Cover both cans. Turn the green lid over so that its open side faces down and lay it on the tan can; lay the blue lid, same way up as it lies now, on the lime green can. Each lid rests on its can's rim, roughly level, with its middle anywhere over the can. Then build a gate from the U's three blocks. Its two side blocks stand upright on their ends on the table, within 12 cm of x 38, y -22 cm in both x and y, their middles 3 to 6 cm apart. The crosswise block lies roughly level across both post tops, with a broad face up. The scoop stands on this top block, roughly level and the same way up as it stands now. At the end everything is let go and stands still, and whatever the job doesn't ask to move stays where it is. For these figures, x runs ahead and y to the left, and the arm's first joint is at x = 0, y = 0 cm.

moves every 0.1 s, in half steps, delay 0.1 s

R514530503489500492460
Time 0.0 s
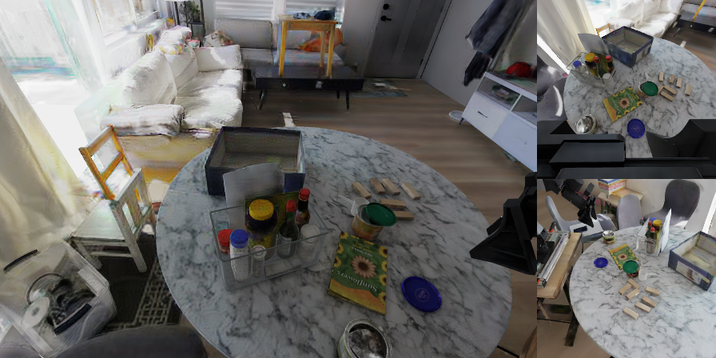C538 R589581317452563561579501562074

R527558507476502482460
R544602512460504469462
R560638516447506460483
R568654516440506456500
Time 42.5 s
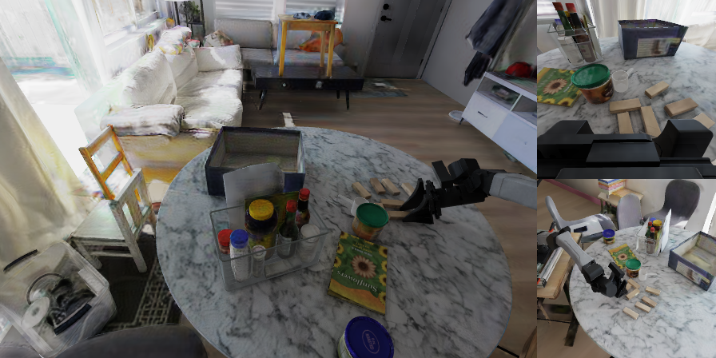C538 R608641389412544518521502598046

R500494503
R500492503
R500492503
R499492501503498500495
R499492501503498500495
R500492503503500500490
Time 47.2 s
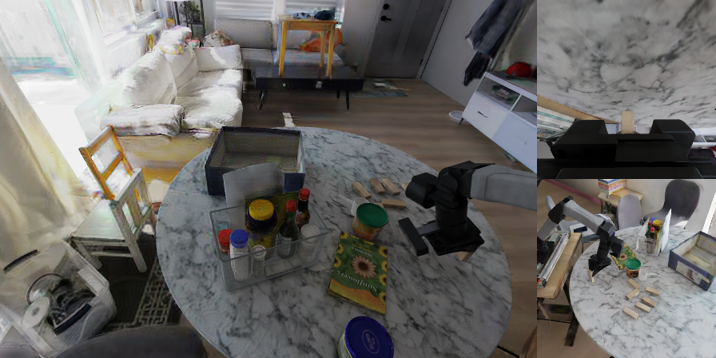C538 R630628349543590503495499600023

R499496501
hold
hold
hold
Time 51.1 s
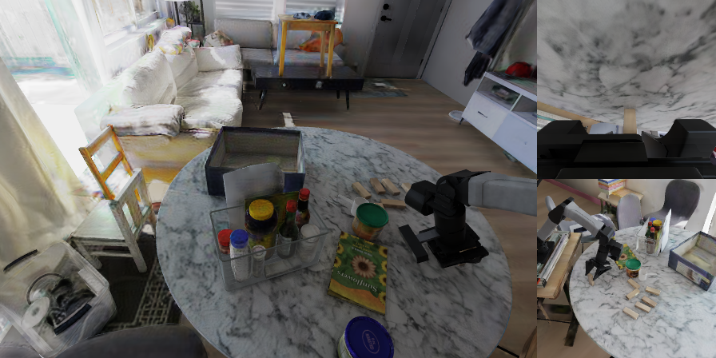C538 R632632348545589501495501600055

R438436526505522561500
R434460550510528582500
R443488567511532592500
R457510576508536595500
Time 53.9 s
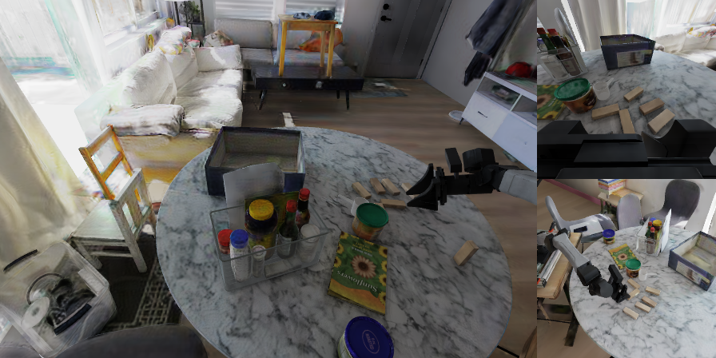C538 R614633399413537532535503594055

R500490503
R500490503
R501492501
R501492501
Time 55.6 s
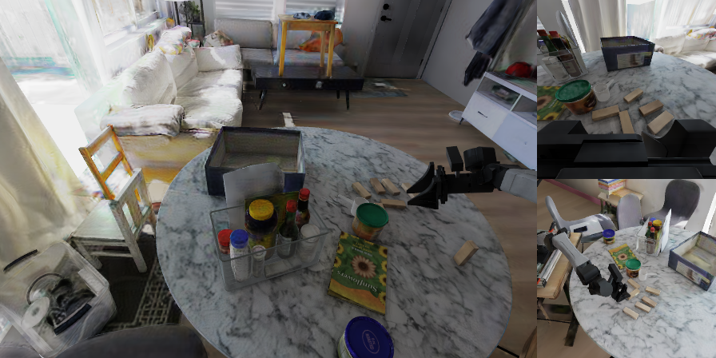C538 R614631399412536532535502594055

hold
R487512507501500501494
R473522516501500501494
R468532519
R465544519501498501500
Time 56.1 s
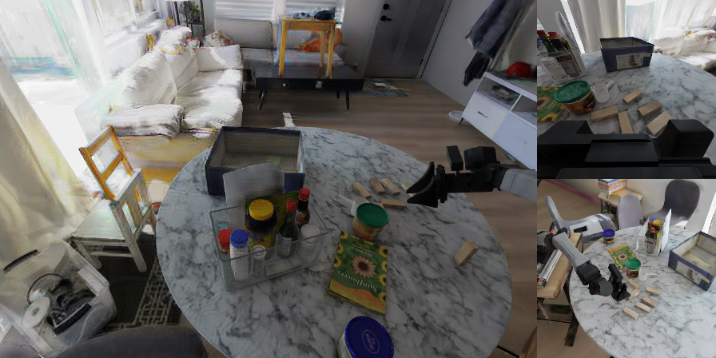C538 R613631400412535533536501593047

R468558516
R476570510
R487574504492502500500
R494570503493502499500
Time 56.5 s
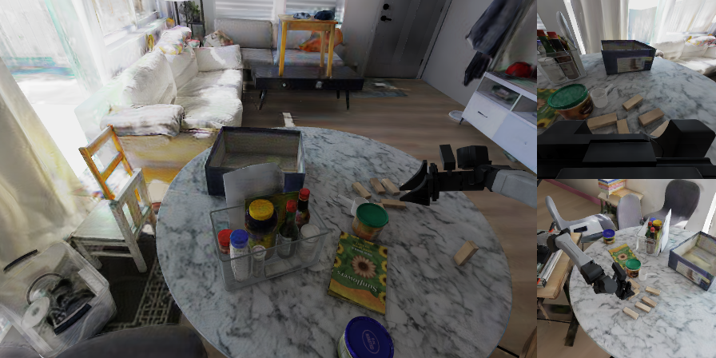C538 R609631402411533532534498594048

R494564503493502499500
R494564500493502499500
R494564500491502497500
R494564497490500499500
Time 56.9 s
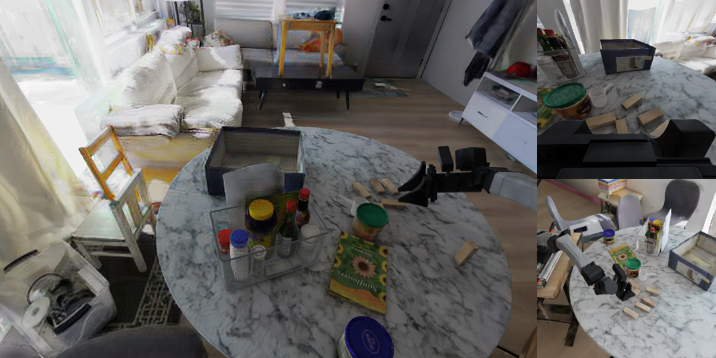C538 R608632403412533533534498594048

R493566496490500499500
R494562494490500499500
R494556494490500499500
R494552494493500499500
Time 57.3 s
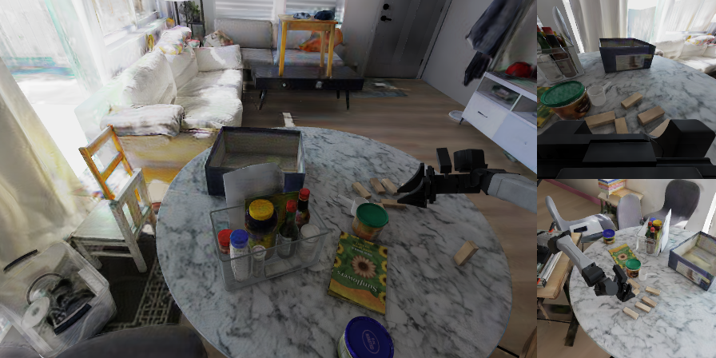C538 R608634403412533533534498594048

R494552494493500499500
R494548494493500499500
R496538496493500499500
R500520500
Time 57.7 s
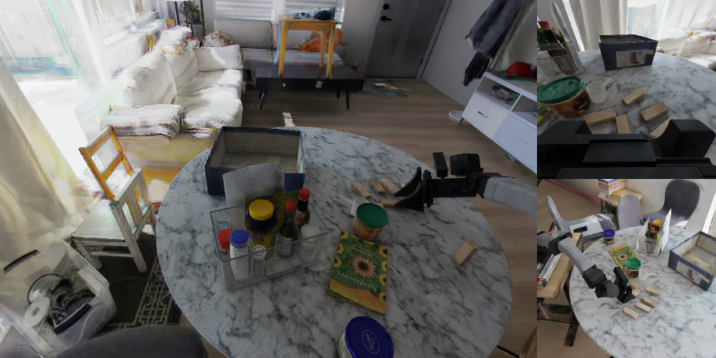C538 R608639403412534532534501594048

hold
R503492503
R501494499
R501494499
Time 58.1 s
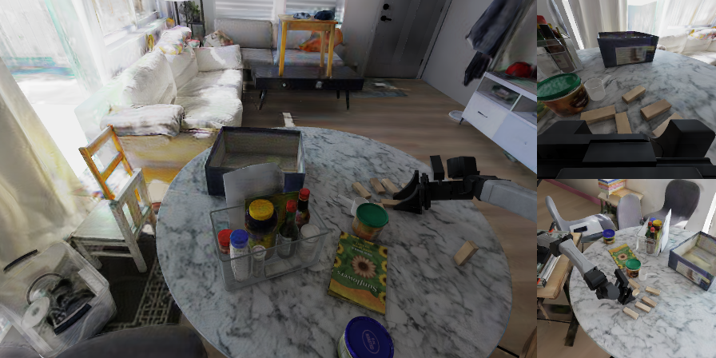C538 R608641403412535532534501594048

R501494499
R501494499
R501492501
R501492501
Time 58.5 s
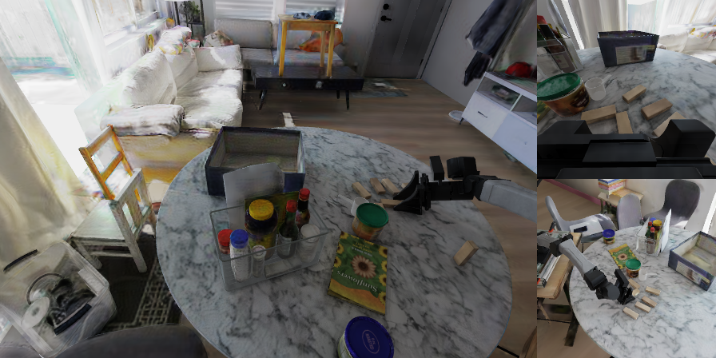C538 R608641402412535531534502594048

R501492501
R501492501
R501492501503500500495
R501492501503500500495
R499494501503500500490
R499492501503500500490
R499494501503500500490
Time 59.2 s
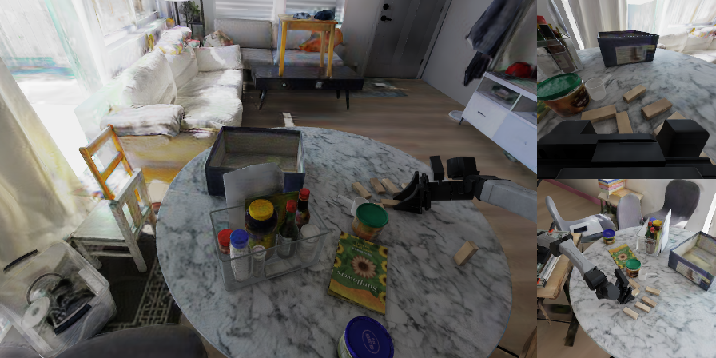C538 R608641402412535531534502594035

R500494500501500501490
R501494501500500500490
R501494501500502500490
R500492500500500500490
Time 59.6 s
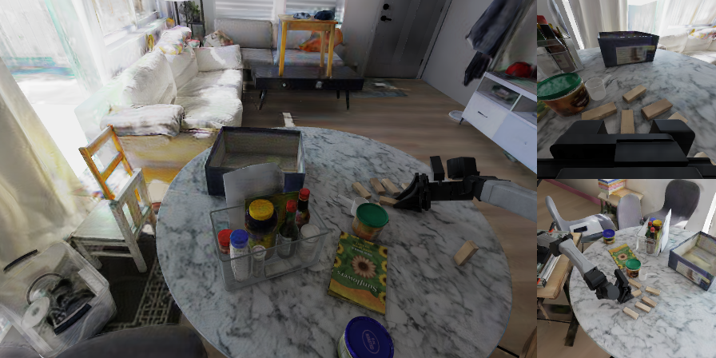C538 R608642402412535531534502594023

R501494501500500500495
R501494501500500500495
R500494503500500500495
R499494501500500500505
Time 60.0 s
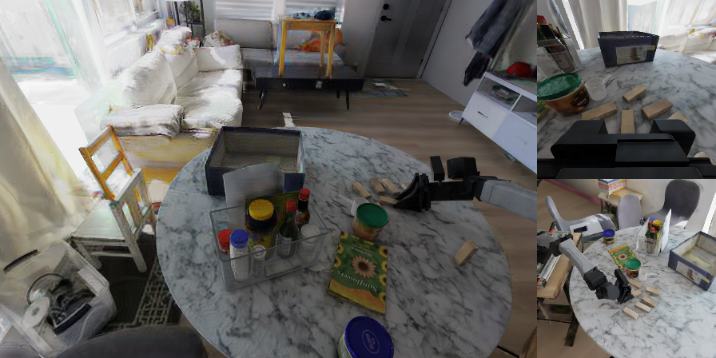C538 R608641402412535531534502594023

R500494503
hold
hold
hold
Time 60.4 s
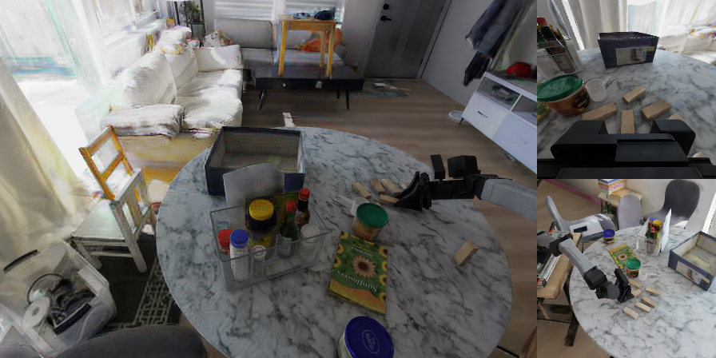C538 R608640402412535531534502594023

R499506499
R499506499
R499506499
R511494489496500499500
R522480477491500497500
R539462457486500475500
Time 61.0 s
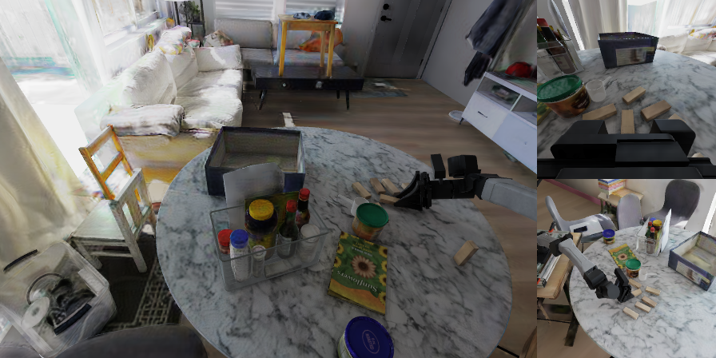C538 R608640402412535531534503594023

R553442443485500455500
R561426420489496422500
R559420396493490398500
R548428376491484386500
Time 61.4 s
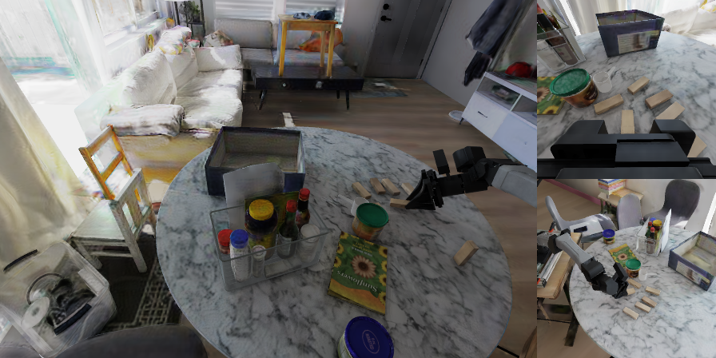C538 R614634395423557528536502593023

R529448361487476381500
R519476360483470383500
R531498362481466384500
R539502376482464390500
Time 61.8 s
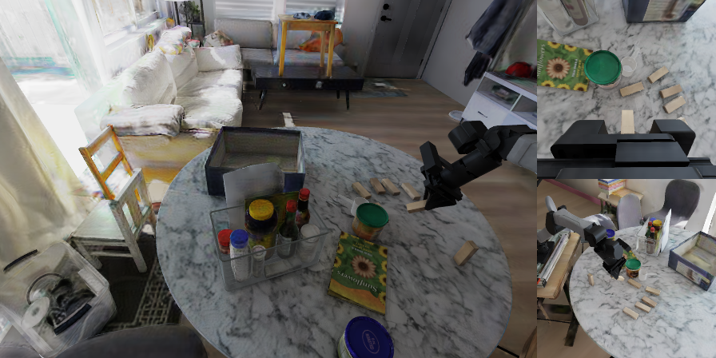C538 R613622376460590521521487597023

R542492391486462397500
R537482413492462411500
R533476426496464421500
R529484444499468435500
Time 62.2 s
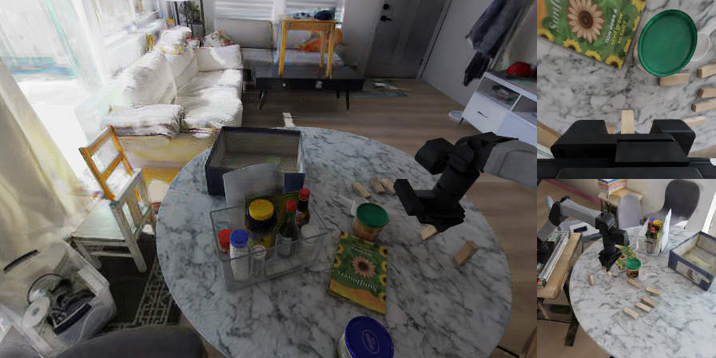C538 R614623360499600509498491600023

R523492459499472446500
R524510473498478462500
R522522483497484472500
R517516491498490484500
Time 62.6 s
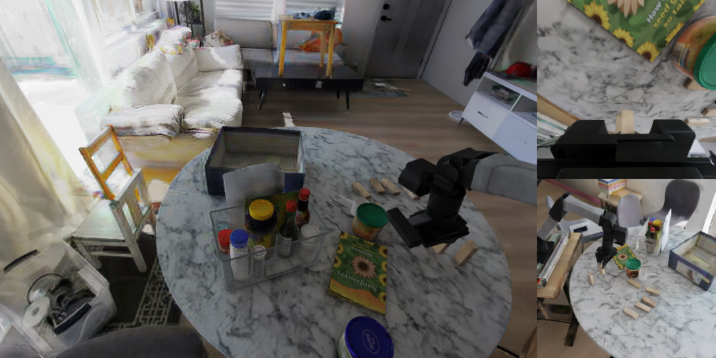C538 R616624350528596507480498598023

R510504501503492491500
R504498507503494497500
R504498504
R503498503
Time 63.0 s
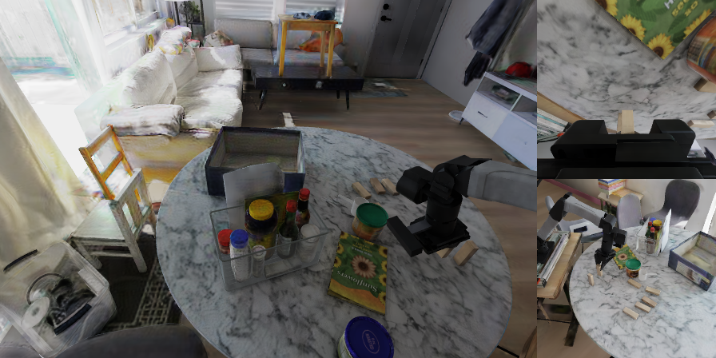C538 R618626349532594507479500598023

hold
hold
hold
hold
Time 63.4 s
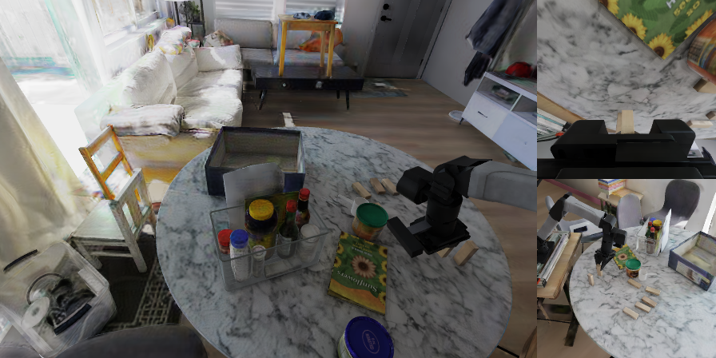C538 R618626350532594508477500597023

hold
hold
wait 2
R504510501
R509520506503500497500
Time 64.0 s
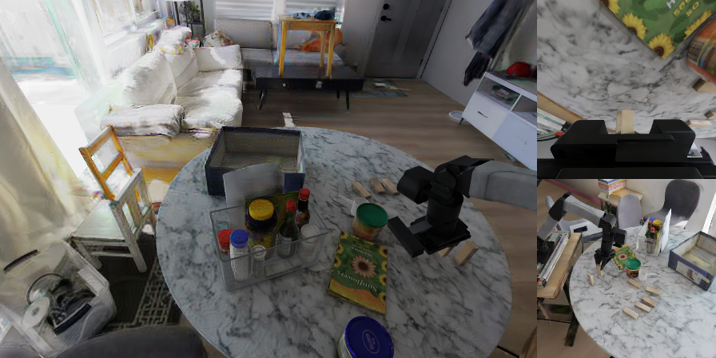C538 R618626350532594509476499597023

R511524506
R510524507
R506518508
R504514510
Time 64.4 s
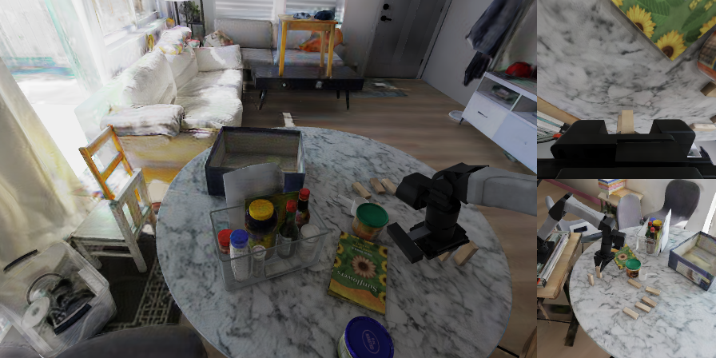C538 R619629349534594509476500597023

R504512507
R506512506
R506508503
R506506503
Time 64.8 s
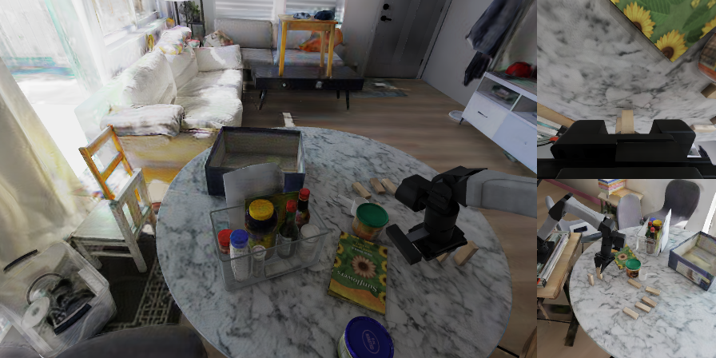C538 R619631350533594510475499597023

R506504503
R504504504
R506502503
R506502503
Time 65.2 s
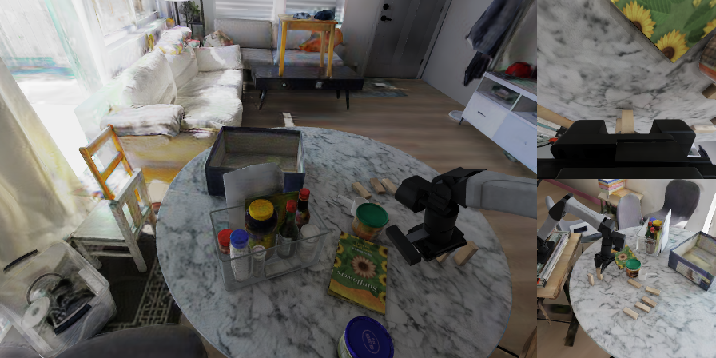C538 R619632350533594510475498597023

R506502503
R504502501
R504502501
hold
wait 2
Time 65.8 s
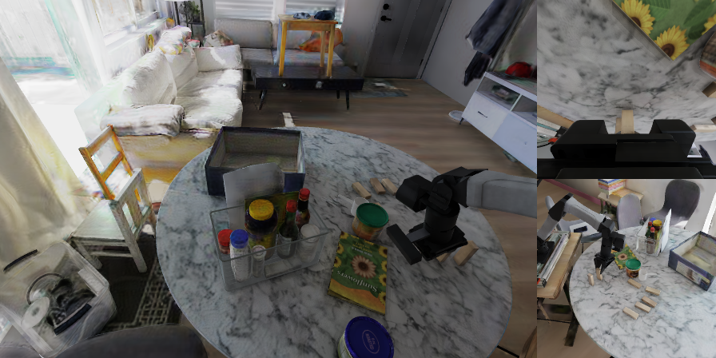C538 R620631350533594510476498597023

hold
R504504501499500499500
R509508503500500497500
R510510501
R510512501500500494500
R507512498
R504510499
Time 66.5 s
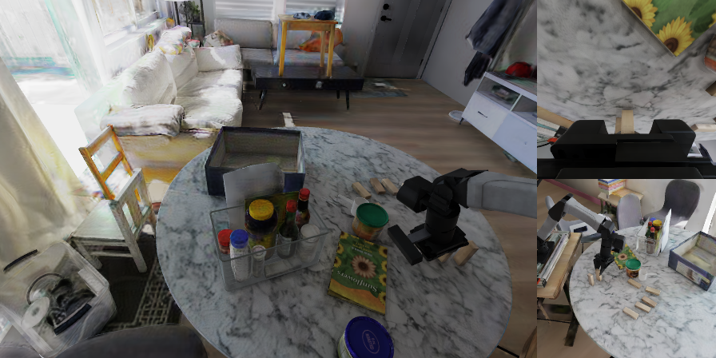C538 R621632351535593511476498597023

R503510497
R501510499
R501508499
R501508499
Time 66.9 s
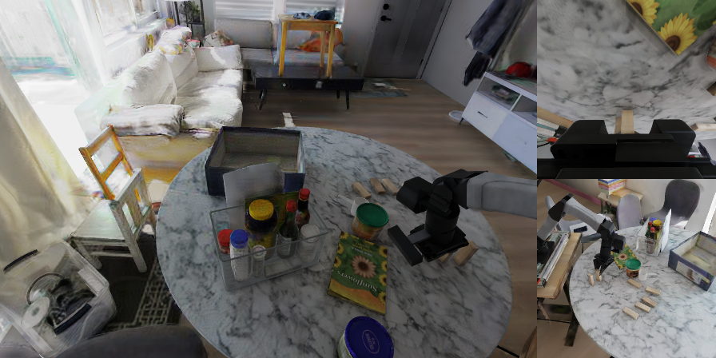C538 R621632351535593511476498597023

R500508497
R500508497
R500508497
R500506497
R500506497
R500506497
R500506497
R501506499
R501506499
R499504499
R500504500
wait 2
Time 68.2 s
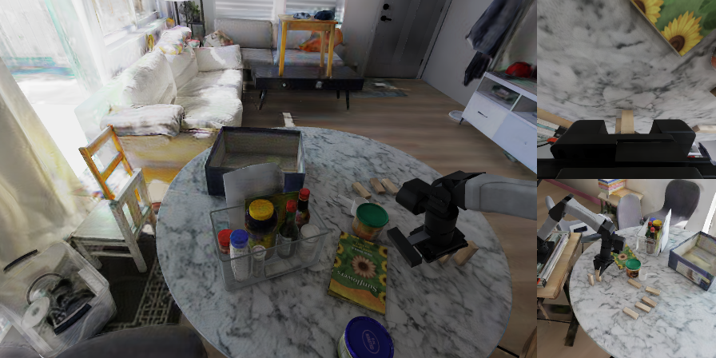C538 R622633350536593510476498597023

hold
R499498499500500500531
R499498499500500500531
R499496499500500500522
R500496497
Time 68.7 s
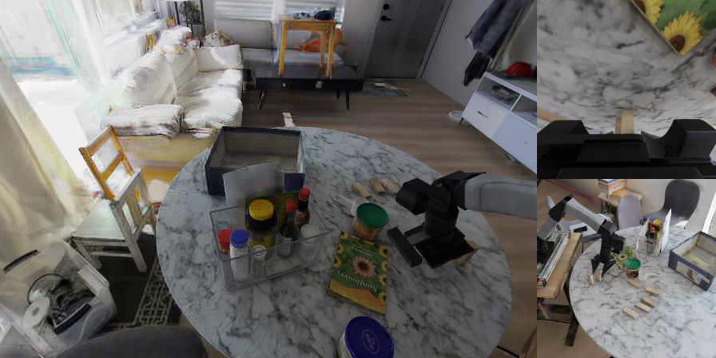C538 R622633350536593510476498597054

R496476490496502499500
R490456482494502497500
R484414476496512501500
R478380471499520507500
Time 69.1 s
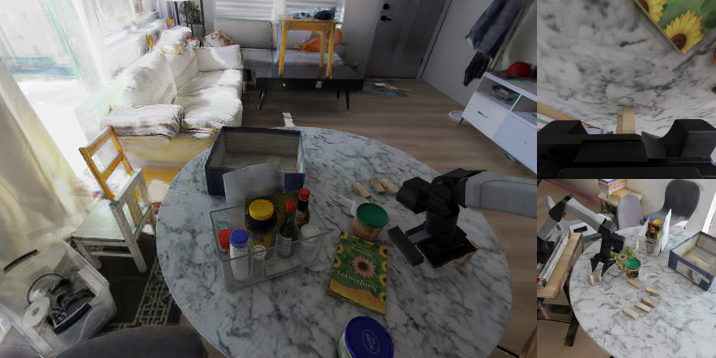C538 R622630350537593508476501597055

R466370478517542525500
R459378479530560543500
R460410481538574556500
R460422486545580563500
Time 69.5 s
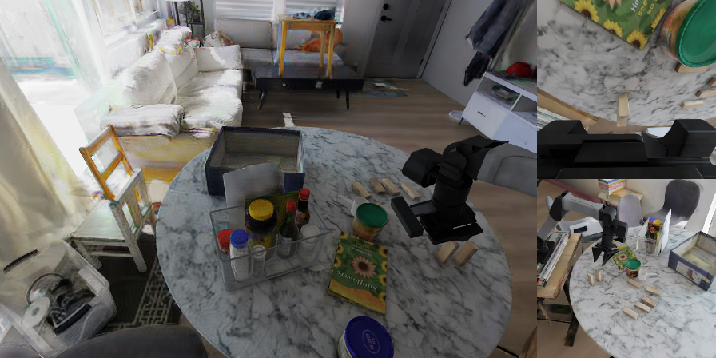C538 R616615350529595512494489599055

R460432495546584567500
R461440509550584571500
R456456525545584574500
R448470539541582576500
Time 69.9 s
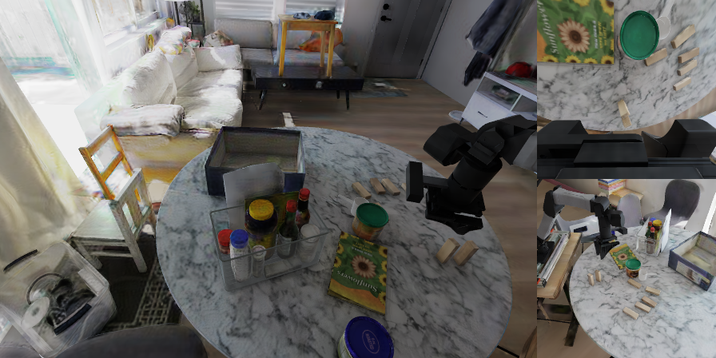C538 R612607350510597524536474590055

R434480567539580580500
R428486586538576582500
R421490613537574586500
R416498636537570589500
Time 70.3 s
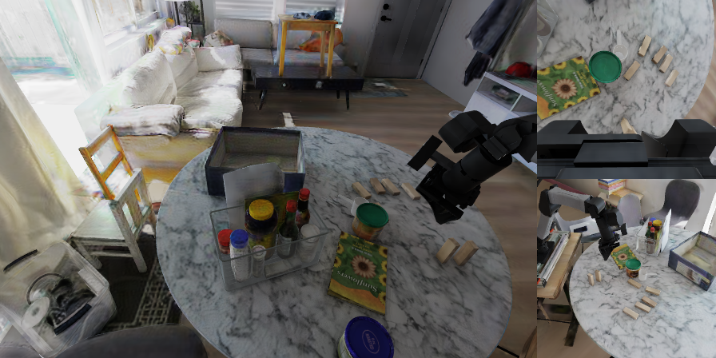C538 R605607359493592540574478564055

R416520647531564586500
R417536654529560582500
R428544634526548570500
R438542615525540560500
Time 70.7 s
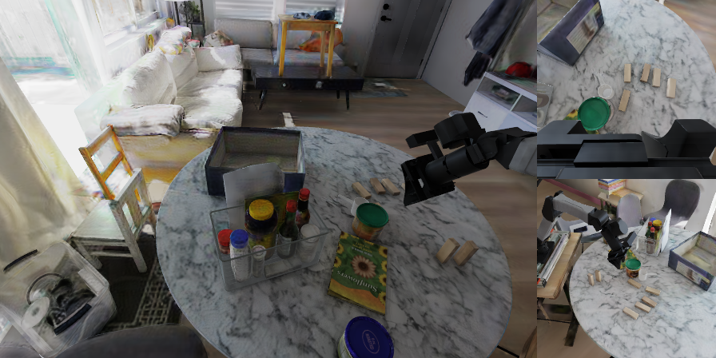C538 R597615379480581555594501534055

R453540583522528546500
R468548558515520534500
R482554530506512523500
R490554513499506516500
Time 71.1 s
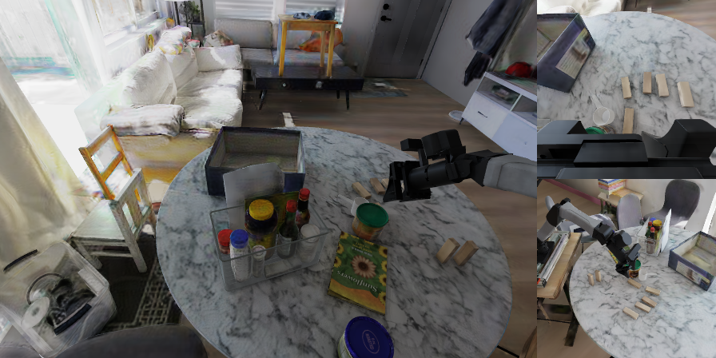C538 R593625390475573564597515520055

R493532507500504511500
R493508507502502510500
R492492509504502510500
R492488509504500510500
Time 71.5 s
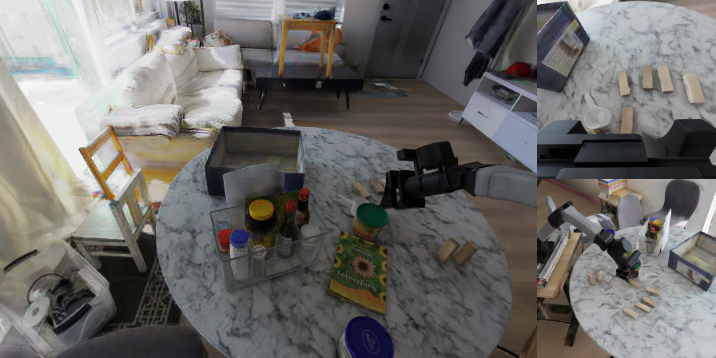C538 R593632390475573563597517518055

R492490506503500508500
R493492504500500508500
R494494503502500507500
R497494503
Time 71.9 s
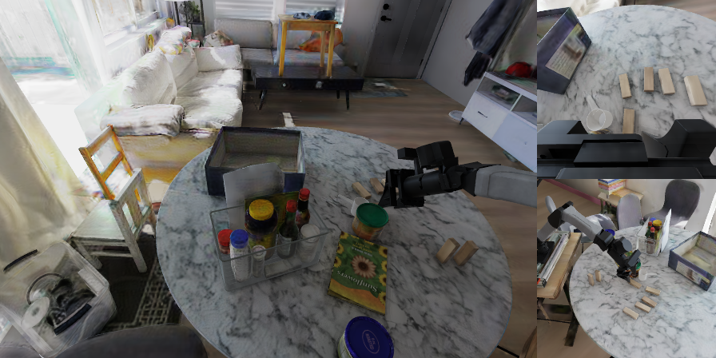C538 R592631391473572564596520518055

R499496501
R499494499
R499494499
R500494500
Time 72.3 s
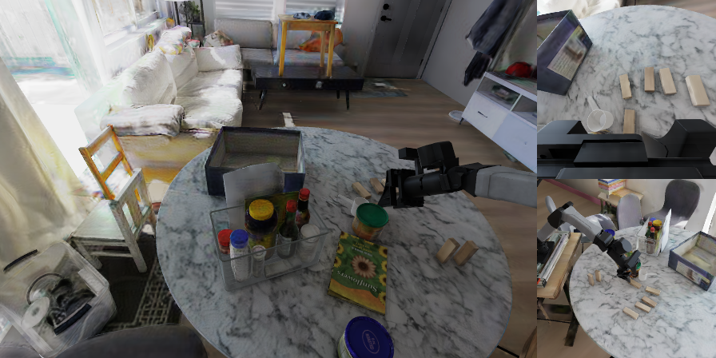C538 R592631391472571564596521518055

R500494500
R500492500
R500494500
R500494500
R496506518500498500487
R489516537499496499487
R488526550
R489544545497496500500
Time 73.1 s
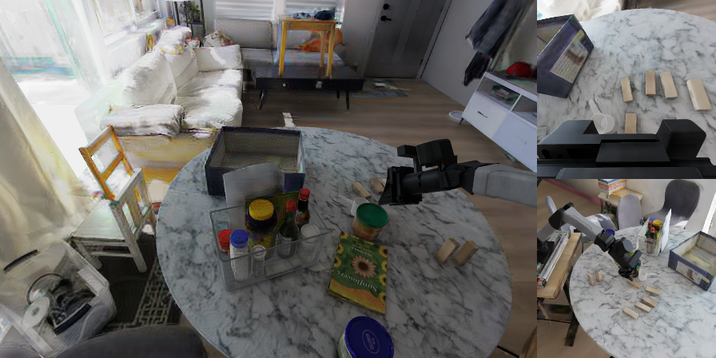C538 R590630395471569566596522519041

R499560521491496497500
R503562511490496496500
R504552507491498494500
R502540507494498497500
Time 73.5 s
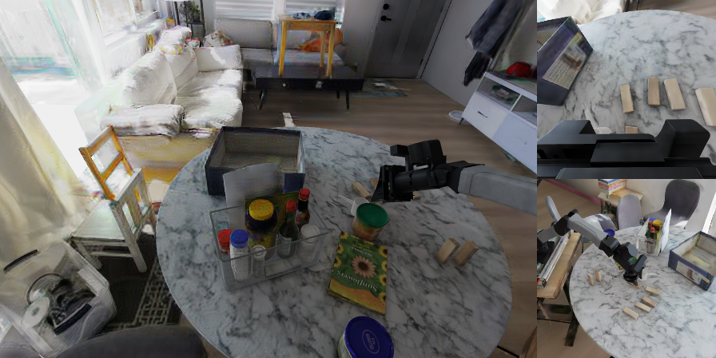C538 R589635401470569566595523519042

R501530504496498496500
R501528504
R503526503
R503528500496498496500
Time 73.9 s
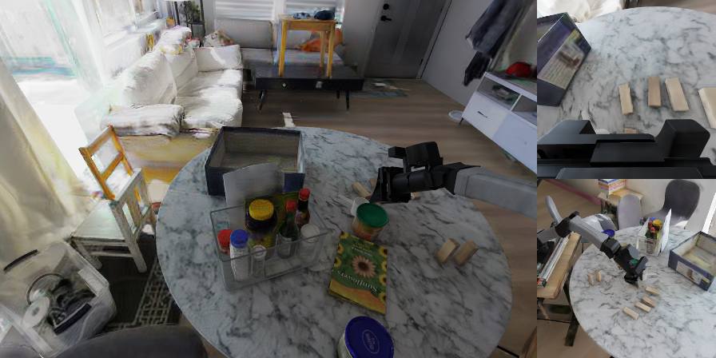C538 R589636402470569566595523519042

R504528499496498496500
R504528499496498496500
R504528499496498496500
R504528499496498496500
R503526500496498496500
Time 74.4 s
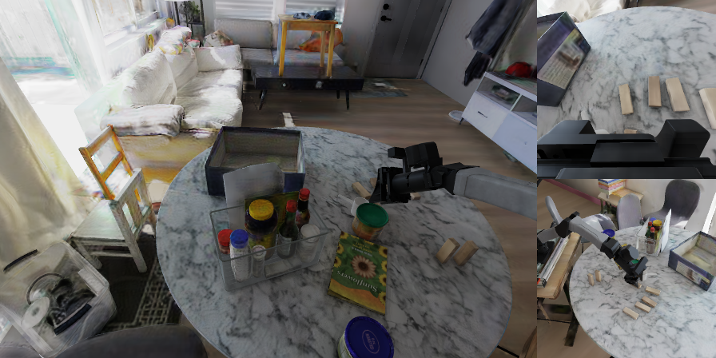C538 R589637402470569566595523519042

R503516500
R503504500
R503496500
hold
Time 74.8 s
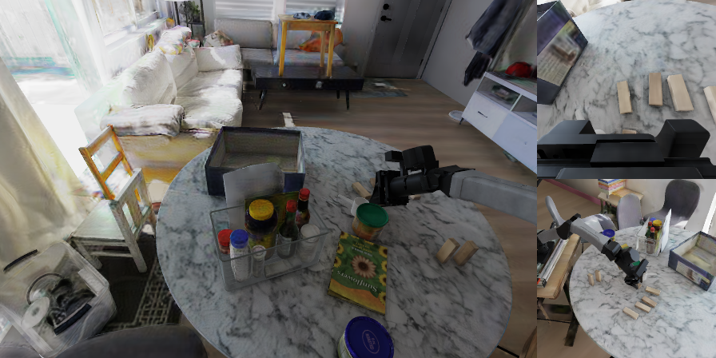C538 R589640402471571564596522520042

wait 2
R499496501
R499496501
R499496501500500500495
R499496501501500501495
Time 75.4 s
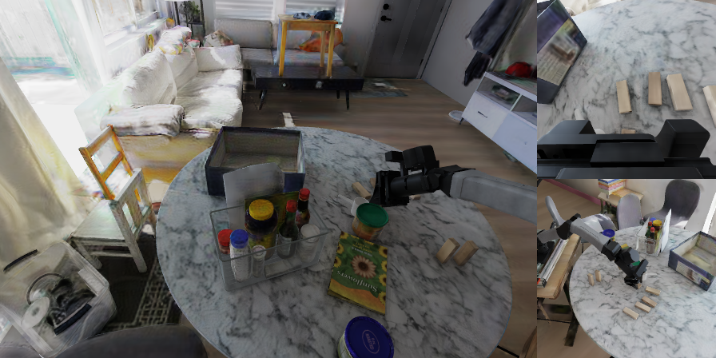C538 R589640401471571564596522520041

R500498500501500501490
R500502500500500500490
R500500500500500500495
R500500500500500500490
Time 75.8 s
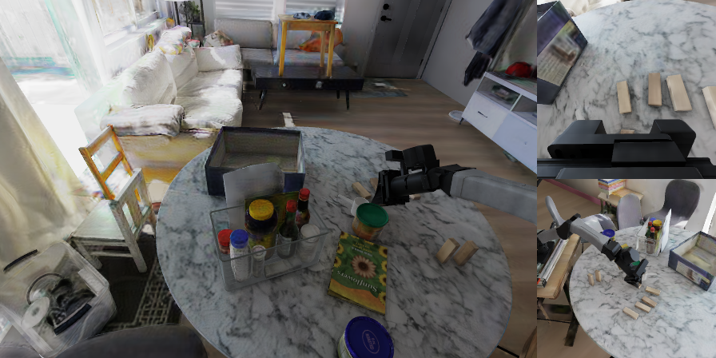C538 R589640402471571564596522520026

R510486496500498500490
R518474490497498500490
R531442477499486499490
R540412461499474499495
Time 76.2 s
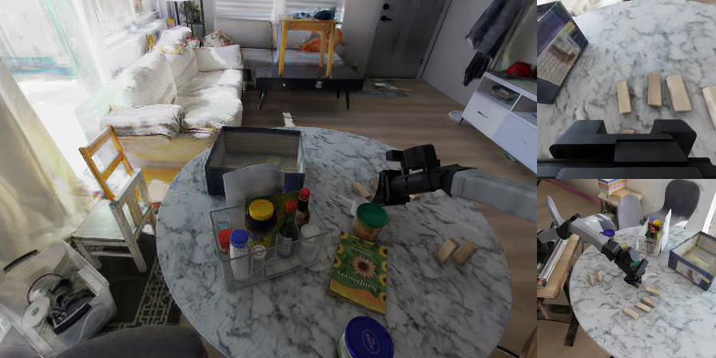C538 R590640401470571563595522521024

R554392424501446499495
R558376400510422501495
R559390373509406503505
R558410363507400504500
